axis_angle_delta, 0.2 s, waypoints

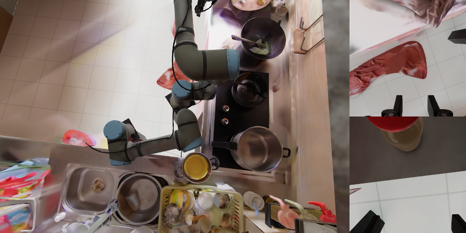R 294 228 225, -2 7 -100, 70 -71 -6, 87. L -321 564 942, 0 0 -100, 51 -86 0, 35. Camera 305 -10 1849, -18 11 -98, 53 85 0

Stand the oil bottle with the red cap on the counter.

right position: 2.3 5.6 -0.4; rotation: 0.48 -0.69 -0.55 5.6; gripper: 8.7
left position: 0.0 0.0 0.0; rotation: 0.11 -0.26 0.96 0.2; gripper: 3.5
